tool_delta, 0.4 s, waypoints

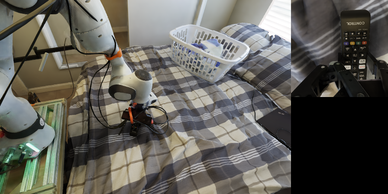R -22 691 460, -9 100 1, -98 -9 19, 43. Camera 779, 3 72 69, 100 -4 0

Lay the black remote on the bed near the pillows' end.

R605444416503492556461
